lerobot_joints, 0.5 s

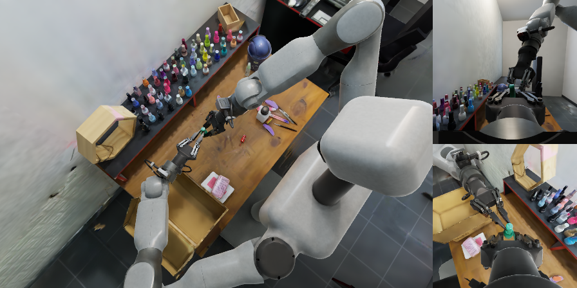R joints 80 65 -122 121 124 -12 -2, 434 -2 298, 29 46 -84, 85 -53 0, 29. L joints 152 35 -88 -96 -80 -30 41, 436 8 335, 7 -100 -3, -100 -7 1, 15. Camera 172 245 1330, 18 -22 -96, -77 -63 0
{"right_j1.pos": 80.4, "right_j2.pos": 65.0, "right_j3.pos": -122.4, "right_j4.pos": 120.7, "right_j5.pos": 123.8, "right_j6.pos": -12.5, "right_j7.pos": -1.5, "right_grip.pos": 32, "left_j1.pos": 151.6, "left_j2.pos": 34.8, "left_j3.pos": -88.1, "left_j4.pos": -96.0, "left_j5.pos": -80.5, "left_j6.pos": -30.3, "left_j7.pos": 40.7, "left_grip.pos": 17}

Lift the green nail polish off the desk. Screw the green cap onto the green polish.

{"right_j1.pos": 76.8, "right_j2.pos": 63.9, "right_j3.pos": -124.5, "right_j4.pos": 109.4, "right_j5.pos": 100.5, "right_j6.pos": -8.6, "right_j7.pos": -26.8, "right_grip.pos": 15, "left_j1.pos": 155.2, "left_j2.pos": 50.6, "left_j3.pos": -93.2, "left_j4.pos": -69.9, "left_j5.pos": -91.7, "left_j6.pos": -29.8, "left_j7.pos": 75.5, "left_grip.pos": 0}
